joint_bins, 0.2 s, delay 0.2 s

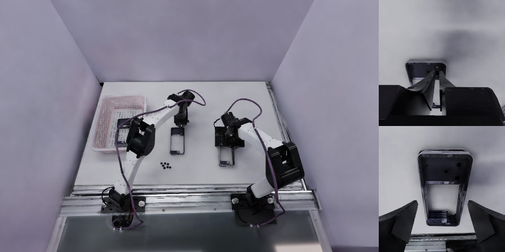R joints 20 89 57 -44 6 23, 267 -209 57, 27 -1 -96, -6 -100 0, 91. L joints -34 137 121 -60 -9 -34, 412 30 40, 27 0 -96, 2 -100 1, 9. Camera -158 5 961, 52 -2 -85, -3 -100 1

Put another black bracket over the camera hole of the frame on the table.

128 128 128 128 128 128 255 128 128 128 128 128 128 0
